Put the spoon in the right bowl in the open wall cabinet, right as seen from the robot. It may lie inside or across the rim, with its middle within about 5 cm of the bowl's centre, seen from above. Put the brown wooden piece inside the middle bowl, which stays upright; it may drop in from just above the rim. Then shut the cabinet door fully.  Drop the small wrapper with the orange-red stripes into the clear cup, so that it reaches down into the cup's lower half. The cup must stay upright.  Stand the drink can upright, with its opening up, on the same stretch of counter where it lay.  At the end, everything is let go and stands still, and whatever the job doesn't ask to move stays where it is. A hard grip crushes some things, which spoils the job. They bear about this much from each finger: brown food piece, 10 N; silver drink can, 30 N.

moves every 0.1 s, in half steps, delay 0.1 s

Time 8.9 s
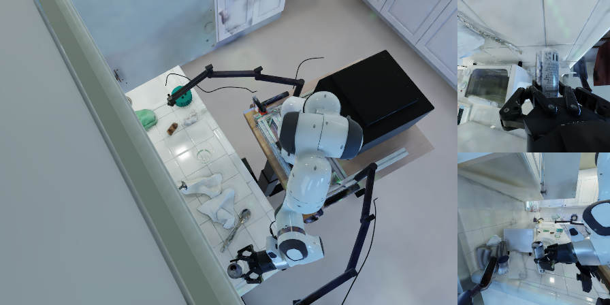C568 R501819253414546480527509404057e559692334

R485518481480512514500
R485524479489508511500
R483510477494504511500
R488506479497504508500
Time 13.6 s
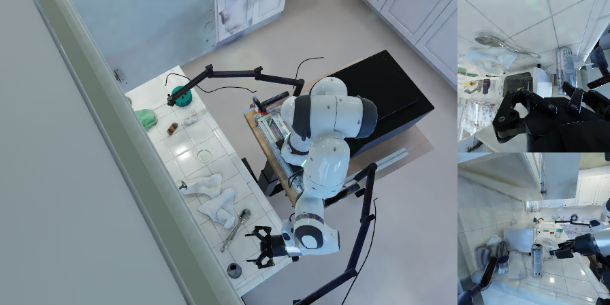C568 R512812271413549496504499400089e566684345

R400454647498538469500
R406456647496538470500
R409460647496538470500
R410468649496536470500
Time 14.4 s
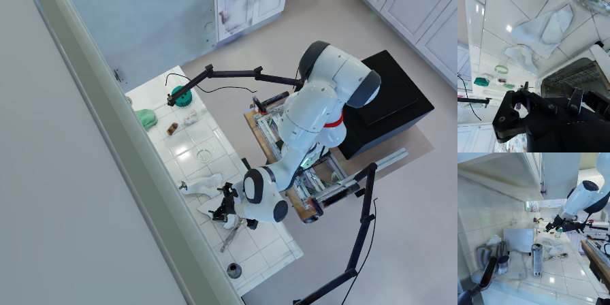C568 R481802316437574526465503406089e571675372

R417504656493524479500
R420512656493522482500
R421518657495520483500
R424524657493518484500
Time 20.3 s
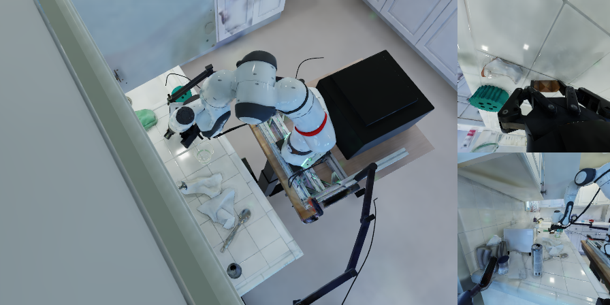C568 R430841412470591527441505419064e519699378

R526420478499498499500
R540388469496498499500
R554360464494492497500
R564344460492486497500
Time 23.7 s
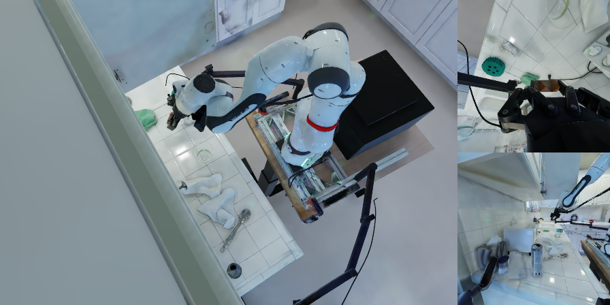C568 R439788397454589507468491406064e568675384

R537406452497470520500
R535410452497472520500
R535416455495474518500
R535412452495472518500
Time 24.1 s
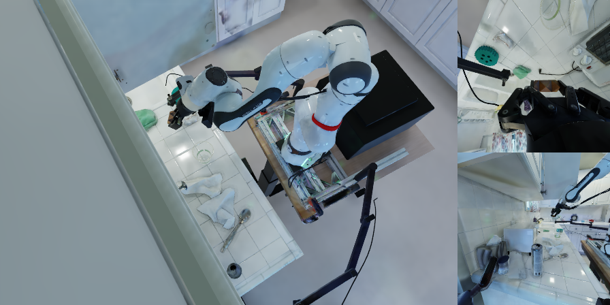C568 R442775391446584501481489402064e581675387

R535406450495470518500
R538384438495464521500
R541364427495460524500
R545348417495460527500
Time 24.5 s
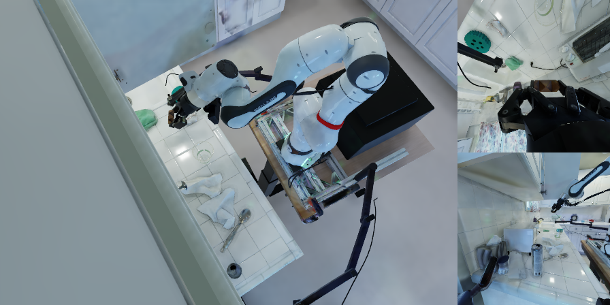C568 R444764385440580494494488401064e591677391

R546340413494460528500
R545338412494462528500
R541340413495464527500
R534346417495468524500
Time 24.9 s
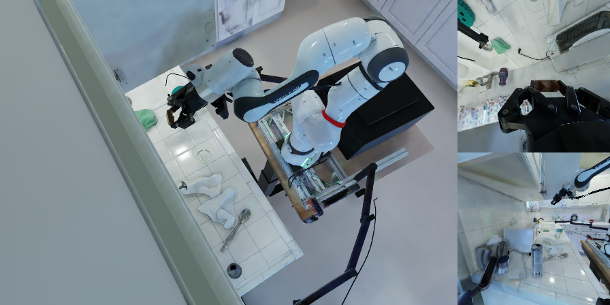C568 R449738372431569480517489402064e607683400

R527352418498472521500
R519374431498476518500
R514394439500482514500
R509410449500484511500
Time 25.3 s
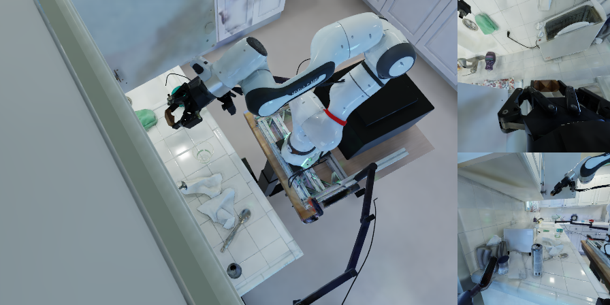C568 R452719361427561471530490405064e613688406

R509416452500486511500
R508398442500484514500
R511380434501482516500
R512366427500480517500
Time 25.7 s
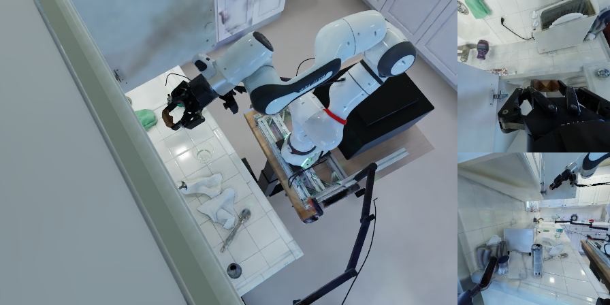C568 R454704353424555465538494408064e613688408

R512362424501480518500
R509378432501482516500
R506398444501486513500
R498436463501490507500
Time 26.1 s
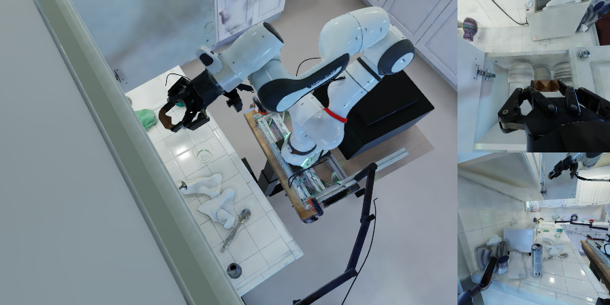C568 R457685342423548459546498411064e611688410

R492466480500494503500
R487486490
R487494496
R490494496
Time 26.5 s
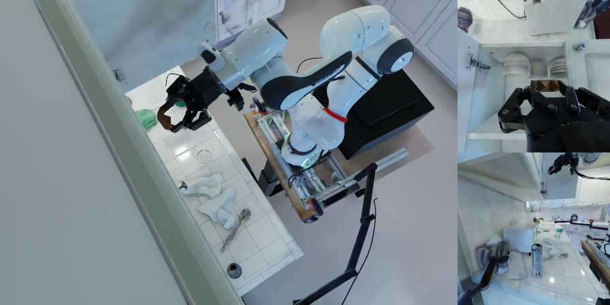C568 R457680339422546457548500413064e610688410

R490494496
R492494497
R492496500
R496498501
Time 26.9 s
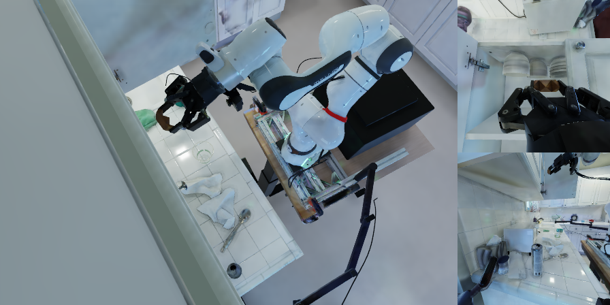C568 R457679338423546457549500413064e609687410

hold
hold
hold
hold
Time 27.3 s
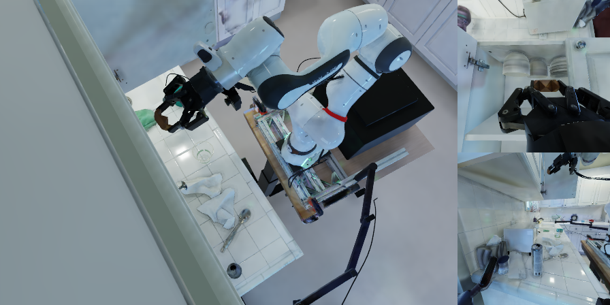C568 R456679338423546456549499413064e608686410

R483502491
R465504481
R428506461500502503500
R396504445
R361504429498504507500
R337506419498504507500
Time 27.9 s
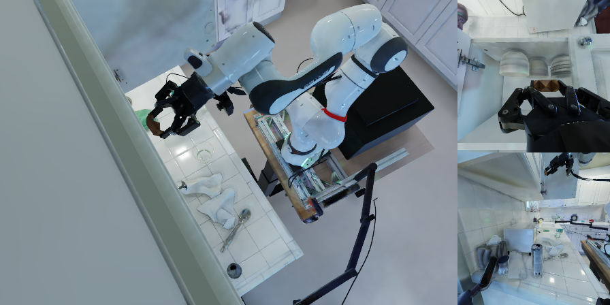C568 R449680334423547456550499413064e601683407

R331508416500504508500
R333510417500504508500
R348512427500504508500
R362512436500504508500
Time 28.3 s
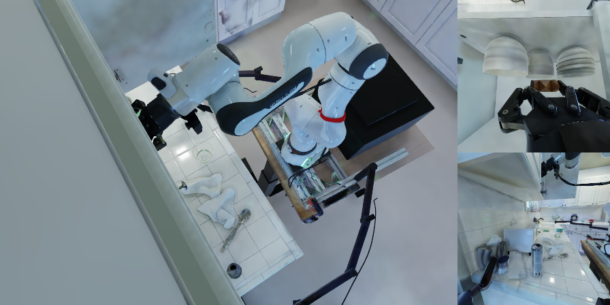C568 R430683324423546456549499413064e584677397

R381514446501504507500
R393514453500504506500
R406512460500504506500
R417510466498504507500
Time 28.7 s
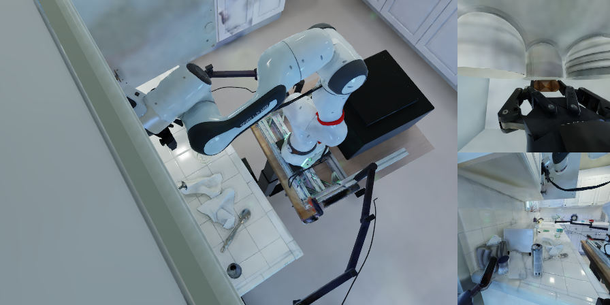C568 R413688314422546456549500413064e569675385

R441504479498504507500
R461498491500504506500
R476492501500504506514
R486488505500504506514
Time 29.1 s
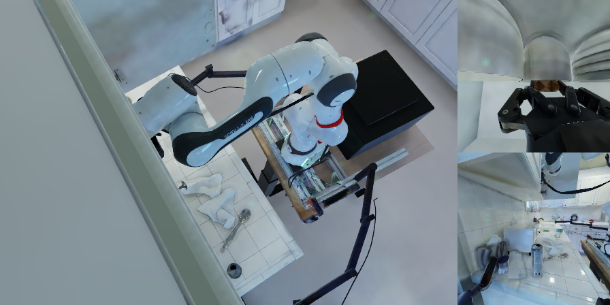C568 R404690309422545457549501413065e561676377

R491490508499504504512
R493494507
R493498507
R496500504
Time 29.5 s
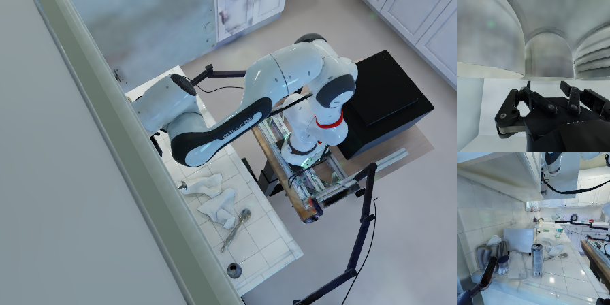C568 R403689310421544457548501412079e561676376

R497502503
hold
hold
hold
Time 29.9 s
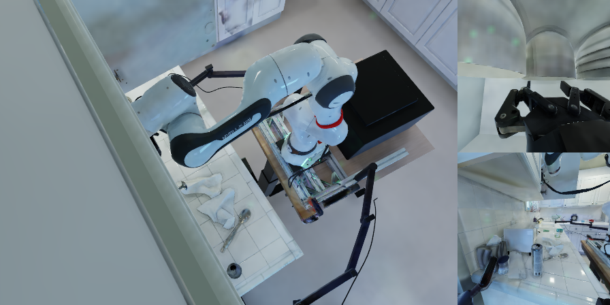C568 R403689310420543458547502412079e560676376

hold
hold
hold
hold
hold
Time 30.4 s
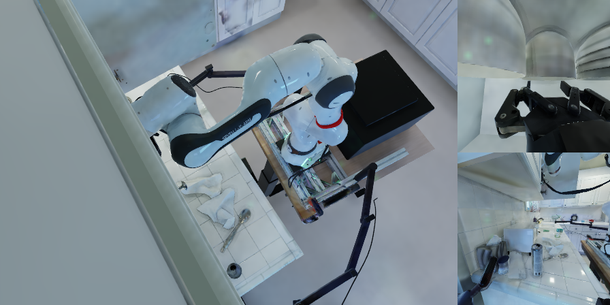C568 R403689310420543458547501412079e560676376

hold
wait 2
R517492509
R532480516
R566466533
